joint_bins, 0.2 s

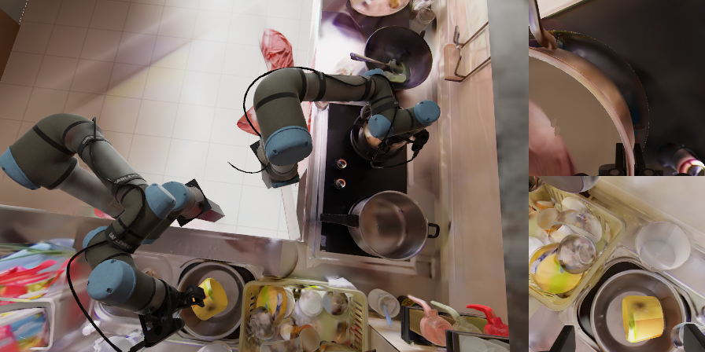R joints -74 -53 -111 -77 82 16, 372 -299 1053, 50 -1 -86, -3 -100 -1, 88. L joints -18 -87 -118 -66 91 42, 257 599 790, 0 -1 -100, 50 -87 1, 8. Camera 305 -10 1849, -18 11 -98, 53 85 0

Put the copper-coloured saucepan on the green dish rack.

128 128 128 128 128 128 255 128 128 128 128 128 128 0
